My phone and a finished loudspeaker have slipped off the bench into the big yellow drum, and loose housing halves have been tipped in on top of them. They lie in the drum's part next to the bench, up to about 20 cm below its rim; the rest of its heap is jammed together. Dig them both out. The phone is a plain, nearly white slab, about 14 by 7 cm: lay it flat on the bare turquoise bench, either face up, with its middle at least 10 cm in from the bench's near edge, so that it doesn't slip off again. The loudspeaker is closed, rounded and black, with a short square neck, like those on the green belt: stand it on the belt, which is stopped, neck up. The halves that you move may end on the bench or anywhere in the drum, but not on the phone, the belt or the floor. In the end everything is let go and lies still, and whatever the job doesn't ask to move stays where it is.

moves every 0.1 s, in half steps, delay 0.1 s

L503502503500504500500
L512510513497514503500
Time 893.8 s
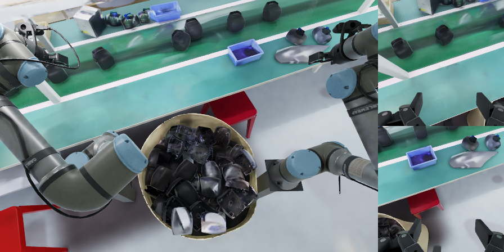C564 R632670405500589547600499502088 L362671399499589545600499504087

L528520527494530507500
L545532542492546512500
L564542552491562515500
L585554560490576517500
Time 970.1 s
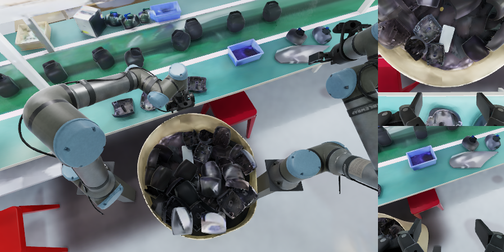C564 R632670405500589547600499502088 L487745390499600500407499463087

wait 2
L503500501
L504504500501496497500
L508510499501492497500
L510516498501486497500
L514522497499482498500
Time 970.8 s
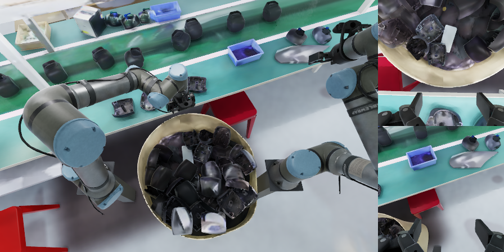C564 R632670405500589547600499502088 L488746390501600500409501459087

L516528496501476497500
L521534494500472496500
L523536493500470496500
L525540492498466494500
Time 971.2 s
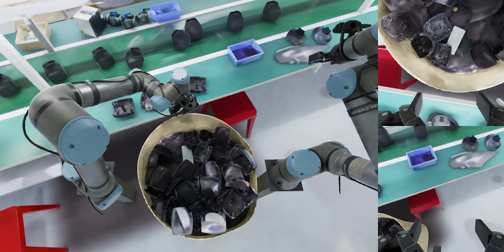C564 R632670405500589547600499502088 L492751390503600501417503445087

L526544489498462494500
L527548487500458494500
L530550484500456494500
L530552484500454494500
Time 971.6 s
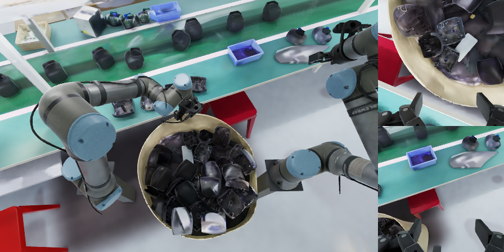C564 R632670405500589547600499502088 L496757388506600502431506428087

L532552483497452493500
L531554481497450493500
L531556476496448491500
L529558475496448491500
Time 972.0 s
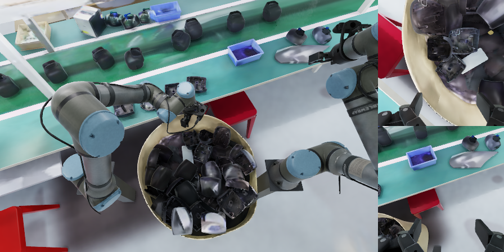C564 R632670405500589547600499502088 L503768385511599504460508409087

L528558473494446490500
L527558472494446490500
L527558470494444490500
L526558468494446490500
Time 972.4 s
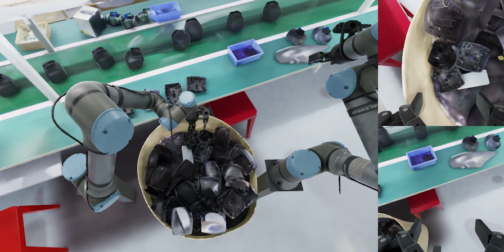C564 R632670405500589547600499502088 L507776381515599505489507401087

L523556467492446490500
L522556465490446491500
L520554464490446491500
L517552463489446489500
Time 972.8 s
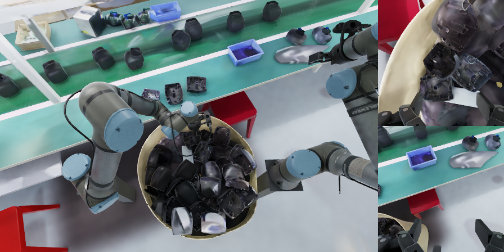C564 R632670405500589547600499502088 L513787374520598506528500404087

L515550462489448489500
L513548462489450489500
L511546463490452491500
L509542464490454491500
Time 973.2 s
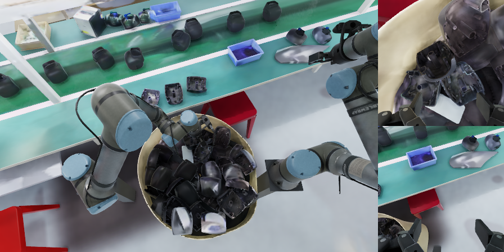C564 R632670405500589547600499502088 L515795368525597507557492418087

L507540465488456492500
L507538465488460492500
L504536468489462494500
L504532468491464493500
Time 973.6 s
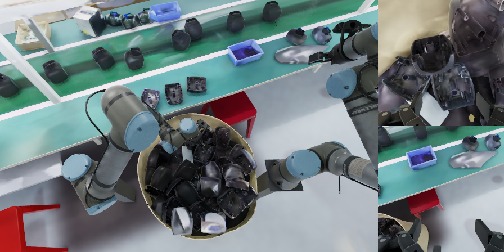C564 R632670405500589547600499502088 L517802362528596508575483436087

L501528471491468493500
L500526474491472495500
L499522477492476497500
L501518480492478497500
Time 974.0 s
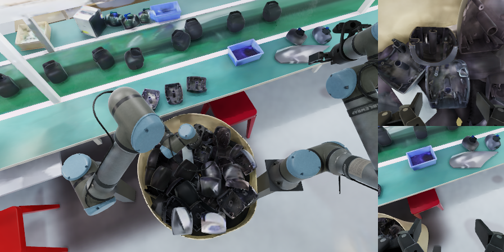C564 R632670405500589547600499502088 L518806358530595508585478453087

L500514483494484496500
L499512487495488498500
L496510491497494499500
L498506496
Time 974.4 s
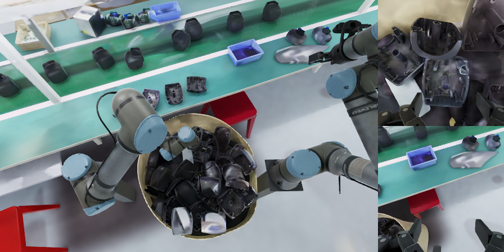C564 R632670405500589547600499502088 L518808355531595508589475461087

hold
hold
hold
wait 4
L501512502500500500460
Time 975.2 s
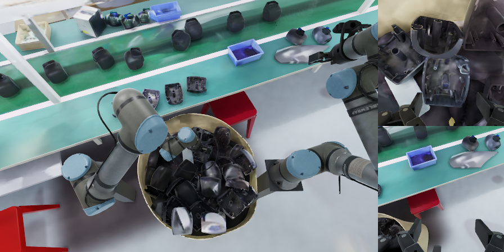C564 R632670405500589547600499502088 L518808355531595508588475461087

L503524503498500501460
L507532506497500499460
L507530508497500499472
L507530508499500498488
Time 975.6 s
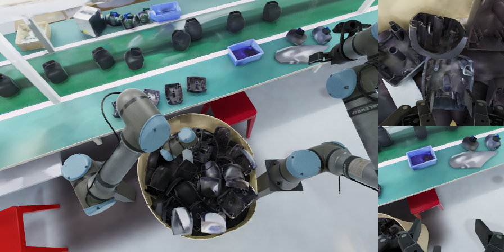C564 R632670405500589547600499502088 L518813356531595506589474462046

L507528508
L509528505
L510528504
L512530504
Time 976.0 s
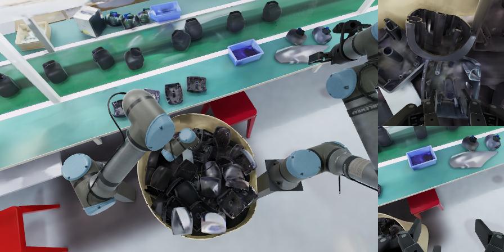C564 R632670405500589547600499502088 L519818357531595506588474462042

L512532502
L509526501
L506514500500500500460
L503502501500500500460
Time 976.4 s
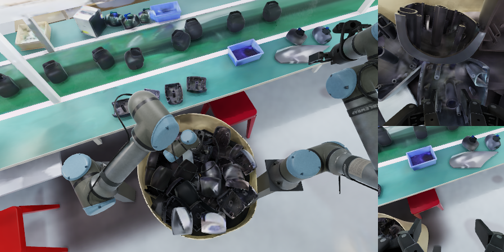C564 R632670405500589547600499502088 L521823357531595506588474462042

L503498501500500500460
L501498502500500500474
L501498502500500500481
L500498500500500500481
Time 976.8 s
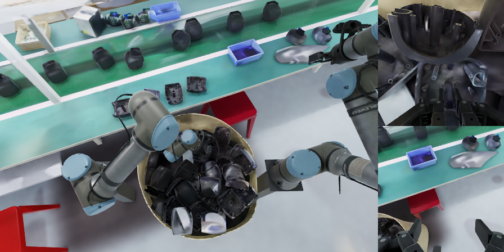C564 R632670405500589547600499502088 L521823357531595506589474462019

L500498500500500500481
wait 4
L494490496
L490480491
L485474489
L485474489
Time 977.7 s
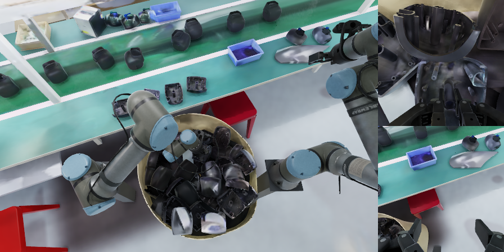C564 R632670405500589547600499502088 L520820356531595506589474462019

L484474487
L484474487
L484474487
L485476489
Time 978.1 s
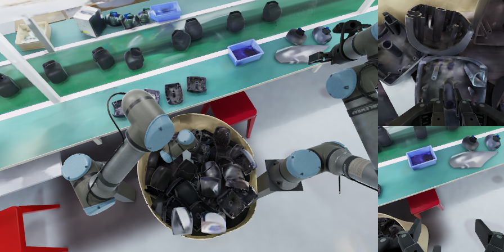C564 R632670405500589547600499502088 L516816354531595506589474462019

L488474496
L486474503
L487472510
L487472510
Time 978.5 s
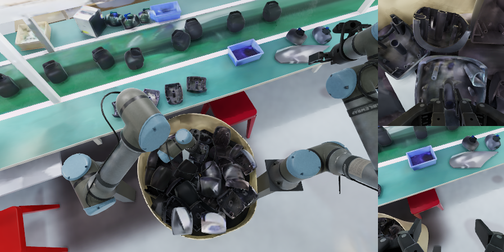C564 R632670405500589547600499502088 L514811354531595506589474462019

L486472508
L486472508
L486472508
L487472510
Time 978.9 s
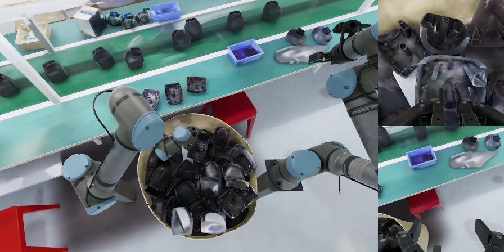C564 R632670405500589547600499502088 L512806355531595506589474462019

L491482506
L495492504
hold
hold
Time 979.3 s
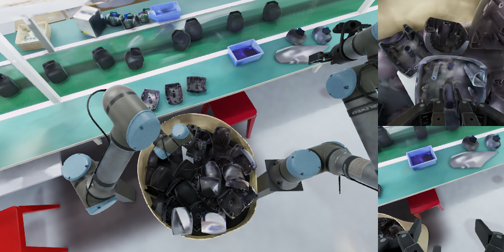C564 R632670405500589547600499502088 L510803356531595506589474462019

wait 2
L502494504
L503474518
L504442537
L504408557
L498382570
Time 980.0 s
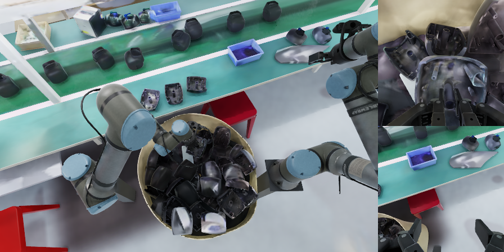C564 R632670405500589547600499502088 L511795361531595506589474462019

L488358576
L477338576
L464322571
L451316559
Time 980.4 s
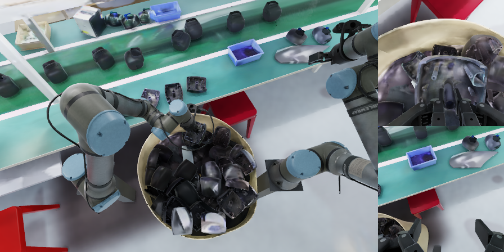C564 R632670405500589547600499502088 L507767375531595506589474462019

L438316545
L431324528
L430338513
L432356502
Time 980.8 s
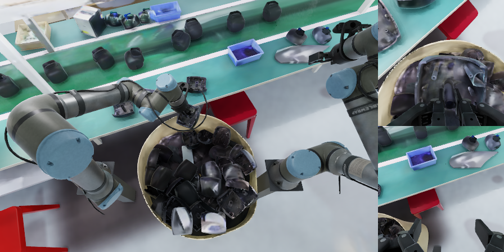C564 R632670405500589547600499502088 L495736380531595506589474462019

L439382493
L452412489
L470446490
L488476498
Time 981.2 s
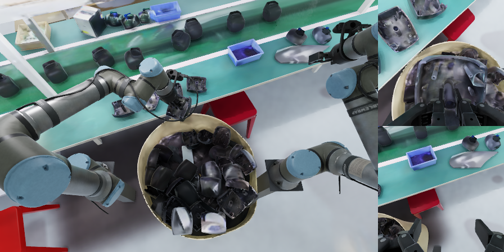C564 R632670405500589547600499502088 L485718379531595506589474462019

L498492501
hold
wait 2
L488506524499498503490
L451528587496490512490
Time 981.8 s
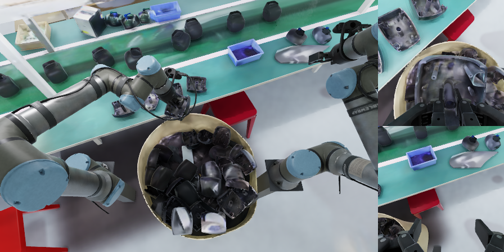C564 R632670405500589547600499502088 L485717379531595506589474462019

L393558667488480524490
L328586725481472534490
L371562656484482524490
L339574652480480525490
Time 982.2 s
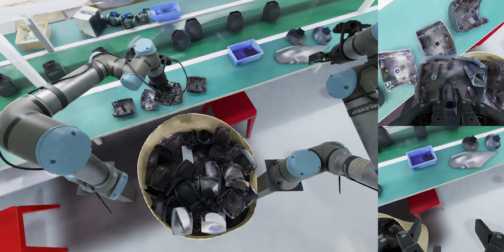C564 R632670405500589547600499502088 L461729412514599500596486477019

L299586648474480526490
L319576634479480522490
L327570596478484515490
L340564569479486513490
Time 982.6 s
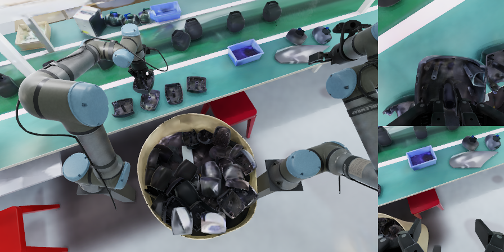C564 R632670405500589547600499502088 L434741432503599489599496487019

L334566570477486512490
L424532526489496505490
L481510506
hold
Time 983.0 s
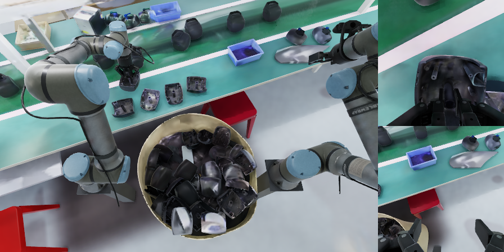C564 R632670405500589547600499502088 L413749441499598479600500493019

hold
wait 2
L500512500
L500524500
L500534500
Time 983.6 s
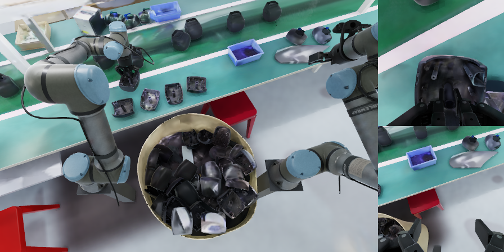C564 R632670405500589547600499502088 L413751441499598480600500493019

L502534499
L502534499501498502490
L502534499
L499536498
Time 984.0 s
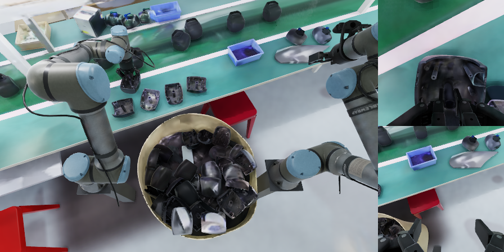C564 R632670405500589547600499502088 L413756441498598480600500494019

L499532498
L499522498498500501523
L502510499498500501523
L502504499498500501523
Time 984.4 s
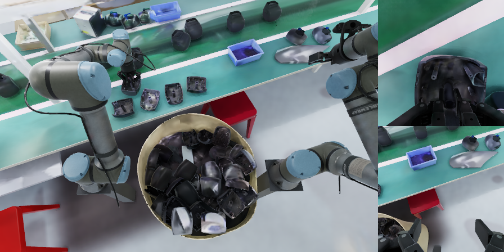C564 R632670405500589547600499502088 L412760440498598480600501494027

L503502501500500500515
hold
hold
hold
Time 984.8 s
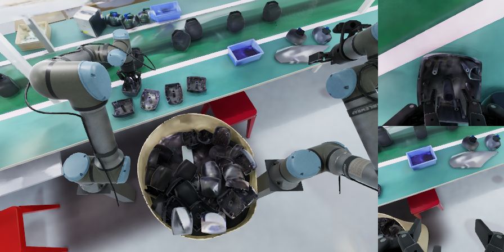C564 R632670405500589547600499502088 L413760441498598480600501494042

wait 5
L500488500499500498510
L500476500497500499510
L501464502497500499510
L499462503
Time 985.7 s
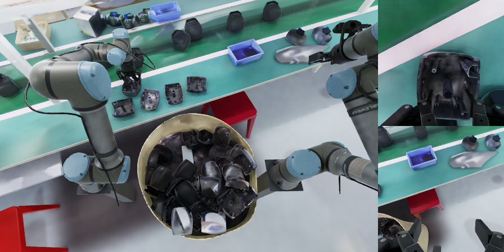C564 R632670405500589547600499502088 L413758440499598478600500494052

L499462503
L501464502
L501472502
L501474497492500497536
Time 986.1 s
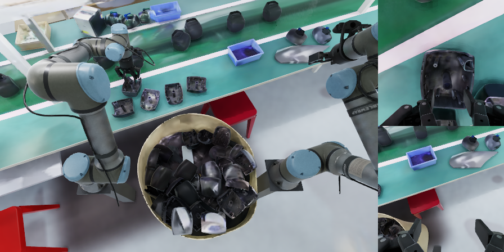C564 R632670405500589547600499502088 L413752441499598478600500494052

L503472492487500494536
L503466492482500492535
L504468490482500492522
L500478496490500496509
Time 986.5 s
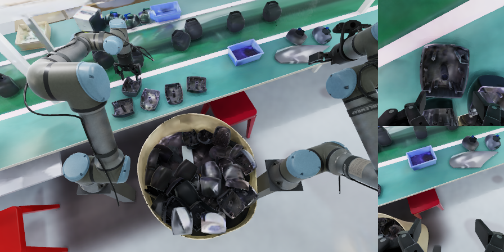C564 R632670405500589547600499502088 L414747439502595468600495494088

L499490498
hold
hold
hold
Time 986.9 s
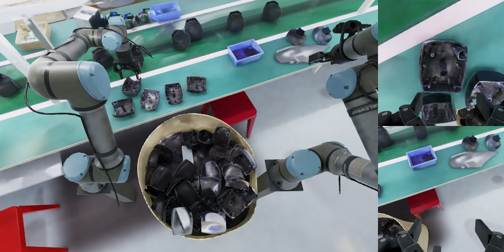C564 R632670405500589547600499502088 L414745439503594467600495494087

L509500496
L540508486503498503500
L583516471507498506500
L628524453512496508500
L659530429515494509500
L682534405518492508500
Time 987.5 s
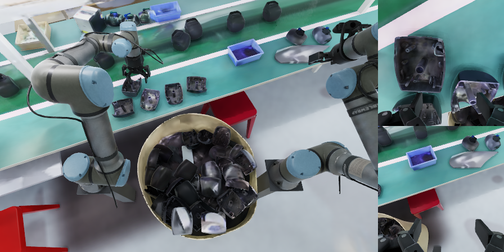C564 R632670405500589547600499502088 L433749431500596473600499497087

L690536378520492507500
L689536354521490504500
L680536332520490501500
L664532319518490497500
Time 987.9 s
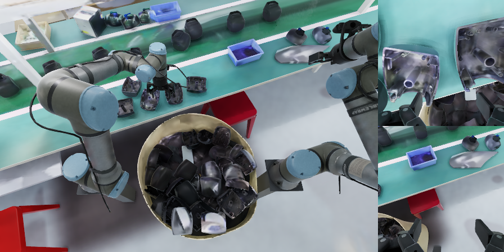C564 R632670405500589547600499502088 L468756406498599485600503503087

L641528311517490495500
L617524314515490494500
L590520328511490491500
L565516353508494493500
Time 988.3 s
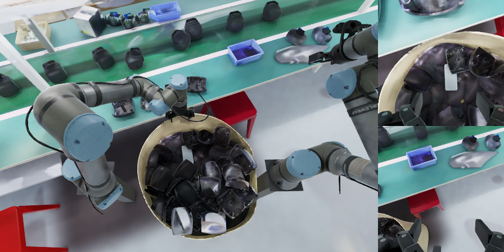C564 R632670405500589547600499502088 L490761373502600495600499509087

L542512386506494493500
L525508427
L509504468
L503500490
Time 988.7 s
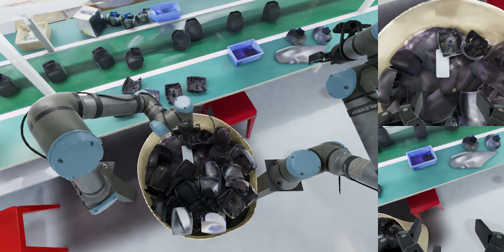C564 R632670405500589547600499502088 L496762358505600498599495512087

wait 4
L503510501
L509538507499500498500
L516578513
L518618517498498496500
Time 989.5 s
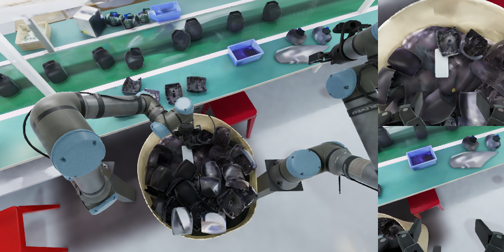C564 R632670405500589547600499502088 L497768359506600498599494512087

L515646516498498494500
L507664508498498494500
L498670501498498494500
L490666491
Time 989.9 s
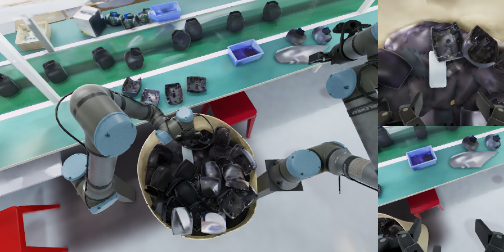C564 R632670405500589547600499502088 L500795360509600497599491513087

L481652484498498494500
L478628479
L477598479498498496500
L484562487
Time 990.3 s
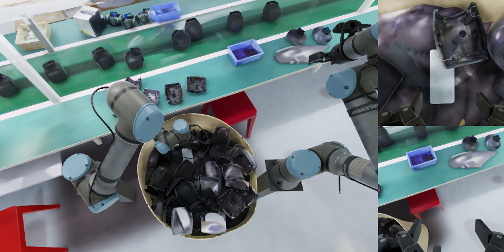C564 R632670405500589547600499502088 L496819357512599496598489514087

L491530493
L497508499
hold
hold
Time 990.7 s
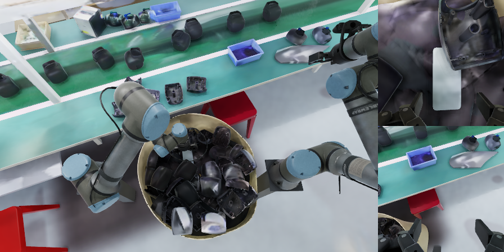C564 R632670405500589547600499502088 L495823357512599496598488514087

hold
L502514499500500504500
L504526498499502509500
L506534498501504513500
L505534496501504513500
L503530497500502511500
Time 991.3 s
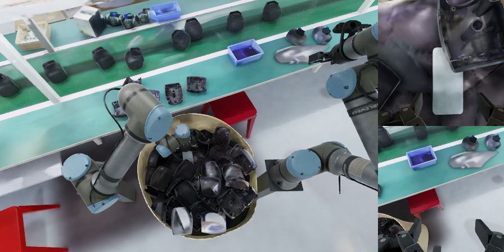C564 R632670405500589547600499502088 L496828356506600496599494513087

L504530498499502507500
L502530499
L502534499
L501534497501500502500
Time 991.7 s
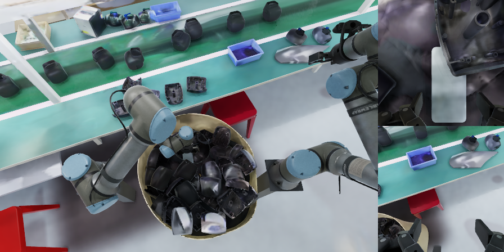C564 R632670405500589547600499502088 L496833356503600495599498512087

L502524499
L502514499
L501508502
L500510500
